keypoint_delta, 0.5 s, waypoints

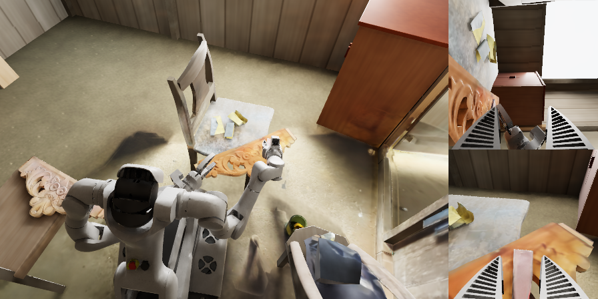R 262 1124 852, 10 54 84, 99 0 -12, 55. L -54 1025 672, 63 -1 78, 0 -100 -1, 71. Camera 1188, 0 81 58, 100 0 0

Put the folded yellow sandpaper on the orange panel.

R475480619416500462426499525 L500500500500495500500504500
